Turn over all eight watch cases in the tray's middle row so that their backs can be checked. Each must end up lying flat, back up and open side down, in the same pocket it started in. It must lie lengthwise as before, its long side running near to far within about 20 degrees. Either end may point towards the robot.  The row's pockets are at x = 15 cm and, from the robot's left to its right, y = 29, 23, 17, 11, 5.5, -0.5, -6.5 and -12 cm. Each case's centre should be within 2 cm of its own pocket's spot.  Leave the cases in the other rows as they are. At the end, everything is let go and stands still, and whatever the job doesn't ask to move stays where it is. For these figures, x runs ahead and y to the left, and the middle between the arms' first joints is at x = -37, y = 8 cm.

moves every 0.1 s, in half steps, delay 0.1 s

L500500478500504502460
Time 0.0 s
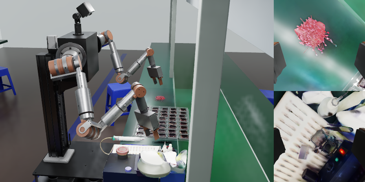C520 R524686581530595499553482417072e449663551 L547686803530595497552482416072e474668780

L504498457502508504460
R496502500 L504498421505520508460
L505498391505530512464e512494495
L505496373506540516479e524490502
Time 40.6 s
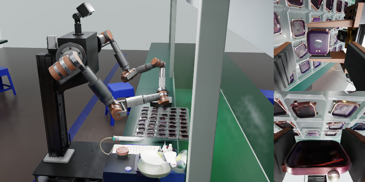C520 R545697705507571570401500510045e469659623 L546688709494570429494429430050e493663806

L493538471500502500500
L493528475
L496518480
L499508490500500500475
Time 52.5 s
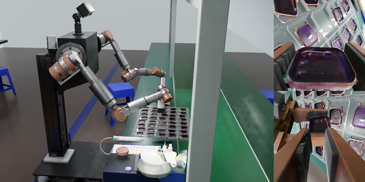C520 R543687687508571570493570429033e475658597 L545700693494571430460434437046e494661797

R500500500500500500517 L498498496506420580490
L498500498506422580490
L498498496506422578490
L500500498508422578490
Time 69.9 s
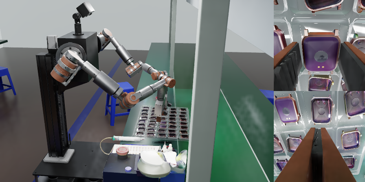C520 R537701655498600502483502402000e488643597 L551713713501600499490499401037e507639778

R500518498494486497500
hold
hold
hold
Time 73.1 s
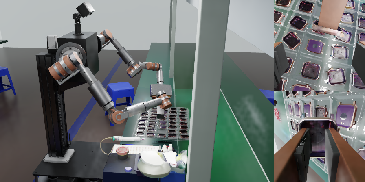C520 R542694681507571570493570429014e473660591 L543689690497573432400495498066e508649806

R500500500500500500515 L491494471489526491500e498502478
R500500500500500500515 L496496482493514495500e496504482
R500500500500500500515 L499498494
R500500500500500500515
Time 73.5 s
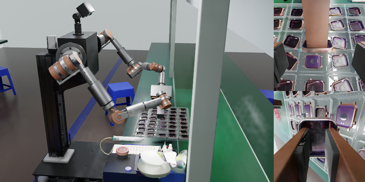C520 R542694681507571570493570429014e473660591 L542688686492570429401499510066e507648803

R500500500500500500515
R500500500500500500515
R500500500500500500515 L501514492
R500500500500500500515 L502526484
R500500500500500500515 L499538474
R500500500500500500515 L499546466
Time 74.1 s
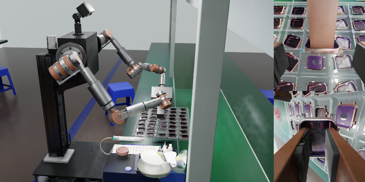C520 R542694681507571570493570429014e473660591 L544693684493570429400500509066e507649801

R500500500500500500515 L497534470500500500492
R500500500500500500515 L496522478500500500492
R500500500500500500515 L497510488500500500474
R500500500500500500515 L500502496500500500476
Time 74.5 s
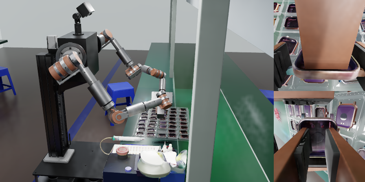C520 R543694681508571570493570429014e473660591 L543698679493570429400500510046e505650796

R500500500500500500515 L500500500500500500489
R500500500500500500515 L500500500500500500490
R500500500500500500515 L500500500500500500490
R500500500500500500515
R500500500500500500515
R500500500500500500515
R500500500500500500515
R500500500500500500496
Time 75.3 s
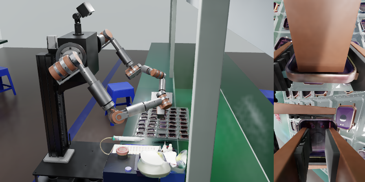C520 R543694681508571570493570429014e473660591 L543698679493570429400500509045e505650796

hold
hold
hold
hold
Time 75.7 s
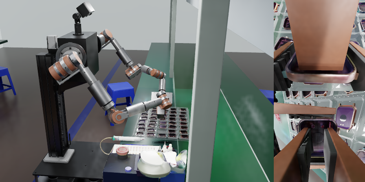C520 R543694681508571570493570429011e473660590 L543698679493570429400500509045e505650796

hold
R499494494
R499488488
R498480478
R497470470
R499470470 L500500500502484516490
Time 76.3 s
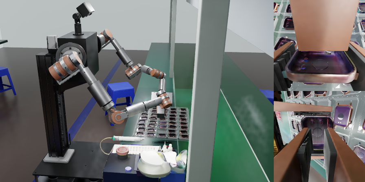C520 R542690677507571570493570429011e473660588 L543698679493570429400499510045e505650795

R499474472 L500500500503466534490
R500484482 L500500500506444556490
R501494492 L500500500507428572490
L500500498508424576490
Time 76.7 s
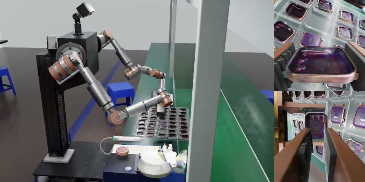C520 R542687673507571570493570429011e473659585 L544698679493570429413461469045e502652793

L498500498508422578490e467526471
R500500500500500500539 L498498498506422576490e465526471
R500500500500500500539 L500498496506422578490
R500500500500500500519 L500500498508422578490
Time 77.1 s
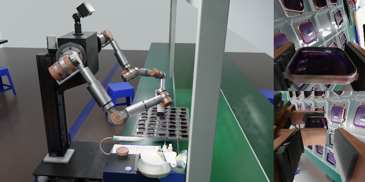C520 R542687673508571570493570429051e473659584 L543698679494570429481429432045e496657788

L500498498508422578490
L498500498506422578490
L500498498506422578490
L498500498508422578490e484504481
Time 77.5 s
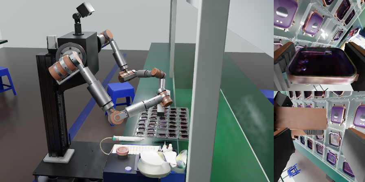C520 R542687673508571570493570429051e473659584 L543698679494571429564448443045e491659782

L498500496508424576490e489502487
L500500500507432568490
L500498498506436562490
L500498498503466534490
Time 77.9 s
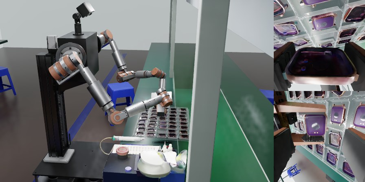C520 R542687673508571570493570429051e473659584 L544698679494571430599496488045e488659778

L498500498499494508490e505500508
Le507500513
hold
hold
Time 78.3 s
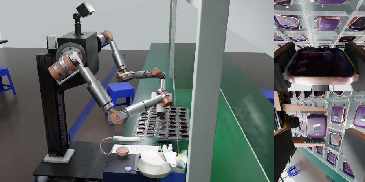C520 R542687673508571570493570429051e473659585 L543699679493571430600500491045e487660777

hold
R501510512
R500522524
R502532536
R502542544
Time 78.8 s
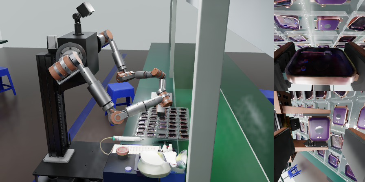C520 R543690677508571570493571430051e473659587 L543699679493571430600500491045e487660777

R502532536
R500520524
R501510512500500500475
R500504504500500500475
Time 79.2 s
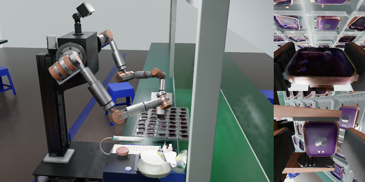C520 R543696682508571570492570429037e473660592 L543699679493571430600500491045e488660777

R500500502500500500489
R500500500500500500489
R500500500500500500489
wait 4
L500500500500500500515
L500500500500500500515
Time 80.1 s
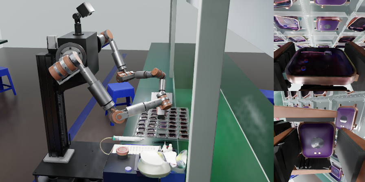C520 R544696682508571570492570429037e473660592 L543699679493571430600500491053e488660777

L500500500500500500506
hold
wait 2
L501486514
L503474526
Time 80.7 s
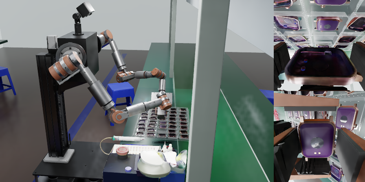C520 R543696682508571570492570429037e473660592 L543697680493571430600501490060e488660779

R499488486 L507454546502502498500
R497474474 L508438563504506496500e536494561
R498482442476500502490 L506456556514536480500e572458555
R499492412452500505490 L503476550527566465500
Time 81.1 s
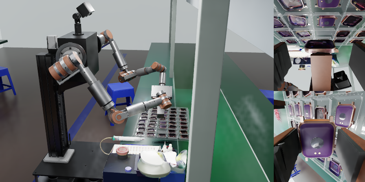C520 R542693676506576565491565425037e476657590 L543689692489575435597495478060e495656785

R509514407432500505490 L501494534530572463460
R509540409418502506490 L501514526530572463460
R508556437426500505490 L496526517528572463460
R508566459438500504490 L495530511530572463476
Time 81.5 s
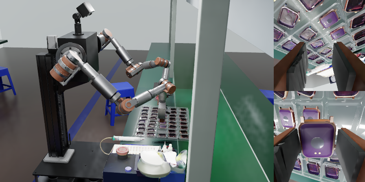C520 R544701657503599516489517402037e485646592 L543690697484591461567481428005e507642783

R506552483466500501490 L497528506531570465495
R500538500490498501490 L498530504531572465500
R498530500 L498534504527566467500
R498524500e491514511 L498534504525560469500
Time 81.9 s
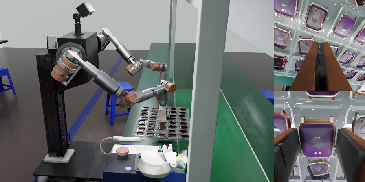C520 R543711655501600500489500401037e488643601 L542698699496599489516489402000e509635776

R500512500e493510511 L498528502518544476500
R498504502 L498524500513530485500
L500514502507516493500e485516487
Le487516491
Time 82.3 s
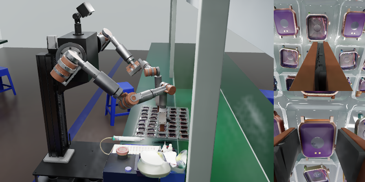C520 R543713655501600500489500401037e487644601 L543702700508600499490500400000e508634772

L496500496
hold
hold
hold
R500500500500500500514 L510518499
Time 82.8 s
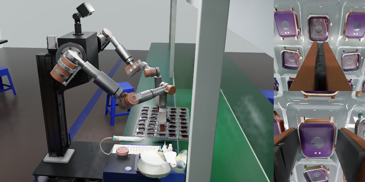C520 R543713655501600500489500401037e487644601 L542702699508600499490499400000e506636771

R500500500500500500505 L520534500
R500484500 L518546502
R500470500 L514554501
R500462500 L508542501e481518488
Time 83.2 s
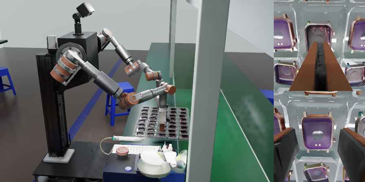C520 R543711655500600500489500401041e487644601 L546712699508600498490499400000e505636769

R502458500 L500524502e483518492
R502476500 L496514498498500500530
R502492500 L498504500500500500530
L500500502500500500515
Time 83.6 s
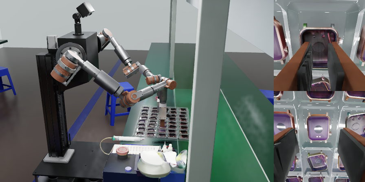C520 R543705655501600500489500401041e488642601 L546715699508600498490499401019e503638768

L500500498500500500510
L500500500500500500510
L500498500500500500510
L500500500500500500510
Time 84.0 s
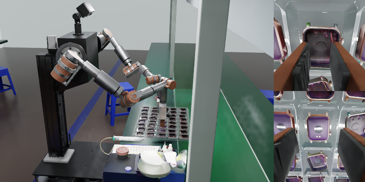C520 R543705655501600500489500401041e488642601 L546715699508600498490499401019e503638768

L500500500500500500510
L500500500500500500510
L500500500500500500510
R500492500504490496525 L500488500500500500510
R500484500507478489525 L502476500500500500510
R502476500514460482507 L499452490484500502510
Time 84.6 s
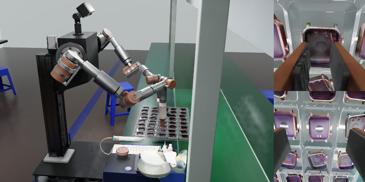C520 R544702655504600503496503400067e487643596 L546713699508600499490499401019e503640771

R502470500520446476500 L498432482468500503510
R500470500523436470500 L493436454442500506510
R498472504525430467500 L486446423422498508510
R497476506525428467500 L484464419427498509510
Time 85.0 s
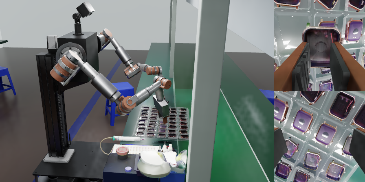C520 R544695657519595526546515412067e483647581 L544698687504591458490459410019e503647781

R495476509527428467500 L484476417433500509510
R493480513525430469500e465520447 L486486437454498507510
R496484519525430469500e471518469 L490492459476498504510
R495486527525434471500 L494494479490500503510
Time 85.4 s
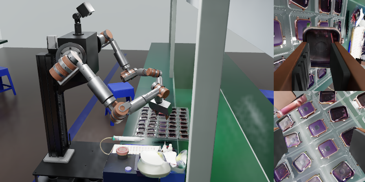C520 R542690662518581556589511456067e477649569 L542695674501571429493429430019e496657787

R492490525521442474500 L498498496498500500510
R494490525516458482500 L500500500500500500510
R496494520511474489500 L500502500500500500510e515490513
R499496512505486493500 L500500500500500500510e515490513
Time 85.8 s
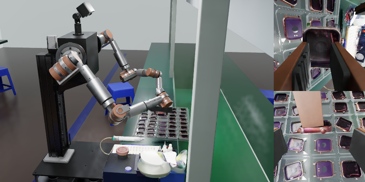C520 R541688666508571569599500489067e476651569 L541694673501569428494428431019e496657787

L502502502502500500510
L500500500500500500510
L500500500500500500510
L500500500500500500510
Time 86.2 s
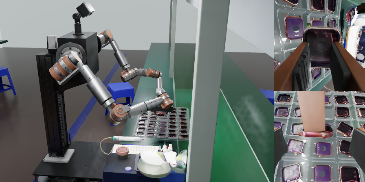C520 R542688666508571570600499490067e476651569 L541694673501570429494429430019e497656788

L500500498500500500510
L500502500500500500510
L500498500500500500510
L500500500500500500510
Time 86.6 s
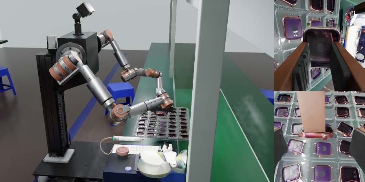C520 R542688666508571570600499490067e476651570 L541694673501570429494429430019e497656788

R499512508 L500500500500500500510
R498522518 L500500500500500500510
R497534530 L500500500500500500510
R498542540 L500500500500500500510
R499534532500500500492 L500500500500500500510
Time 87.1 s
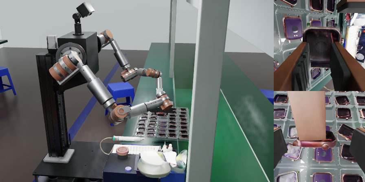C520 R542694672508571570599499489067e476653574 L541694673501570429494429430019e497656788

R498522522500500500492 L500500500500500500509
R499510512500500500473 L500500500500500500509
R500502504500500500475 L500500500500500500509
R500500500500500500489 L500500500500500500510
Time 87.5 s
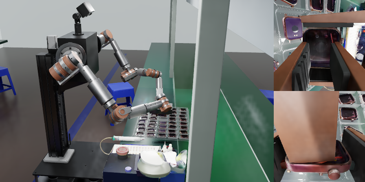C520 R542697675508571570599499489047e476654577 L541694673501570429494429430019e497656788

R500500500500500500489 L500500500500500500510
R500500500500500500490 L500500500500500500510
L500500500500500500510
L500500500500500500510
L500500500500500500510
L500500500500500500510
L500500500500500500496
hold
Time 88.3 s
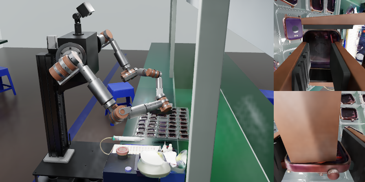C520 R542697675508571570599499489046e476654577 L541694673501570429494429430019e497656788

hold
hold
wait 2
L501494506
L501488512
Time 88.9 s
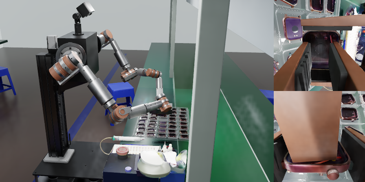C520 R542697675508571570599499490045e476654577 L541694673501570429494429430017e498656789

L502478522
L503470530
R500500500502518518490 L505472530
R500500500503534534490 L505474526
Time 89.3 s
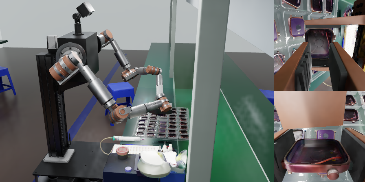C520 R542697676508571570599505484045e475655578 L542689679500570429493429430017e499656792

R500500500505554554490 L502484516
R500500500507572572490 L503492508
R500500502510576575490 L500498504
R500500502510578577490
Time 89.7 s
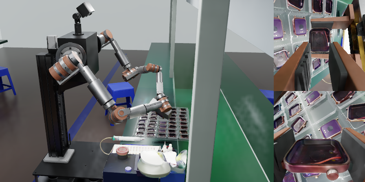C520 R542697675508571570565550442045e474656580 L542686681501570429493429430017e499656795

R498500500508578578490 L500500500500500500533
R500500502508578578490e485520530 L502500500500500500533
R500500502508578578490e483522534 L500500500500500500514
R498500502508578578490
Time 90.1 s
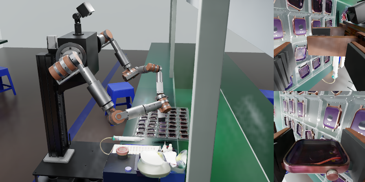C520 R542698675507571570483570431045e472660584 L542686681501570428493429430050e499656795

R500500502508580578490
R500498502510580577490
R498500502510578577490
R498500502508574576490
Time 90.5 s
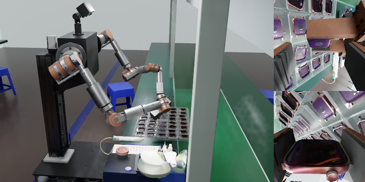C520 R542697675508571570414540468045e469663590 L542686681501570428493429430050e499656795

R500498502507568570490
R500498502506564564490e484514542
R500500502503536534490e487512529
R498500504503506506490
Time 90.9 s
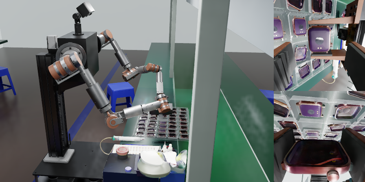C520 R542697676507571570401499511045e468665596 L542686681501570428493429430050e499656795

hold
hold
hold
L501510492
L500520482500498502500
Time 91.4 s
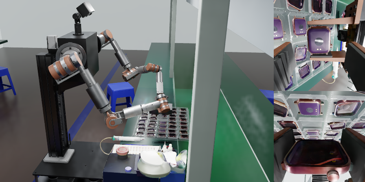C520 R542697676507571570401500510045e467665597 L542687681501570429494429430050e499656794

L497530474
L495534466500498502500
L495528472
L496518480
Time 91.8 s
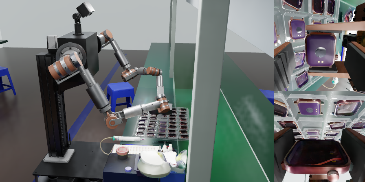C520 R542697676507571570401500510045e467665597 L542693675501570429496429430050e498656790

L499508490500500500475
L500502498500500500475
L500500500500500500488
L500500500500500500488
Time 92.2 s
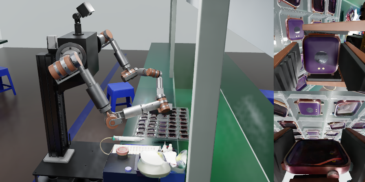C520 R542697676507571570401500510045e467665597 L542694674501570429496429430037e498656788

L500500500500500500488
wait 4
R500500500500500500516
R500500500500500500516
R500500500500500500506
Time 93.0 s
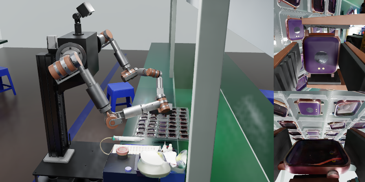C520 R542697676507571570401500510061e467665597 L542694674501570429496429430037e498656788

hold
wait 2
R499488486
R497474474
R497454454498498498500 L499488512
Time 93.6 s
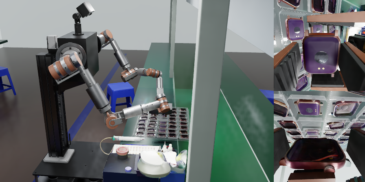C520 R541695673507571570400500509061e468664594 L542694674501570429496429430037e498656789

R496436436498496496500 L500474524
R495452428484466485460 L510484555522502498490
R491472431469434475460 L518496583546502495490
R498492442467428471460 L526522580565502491490
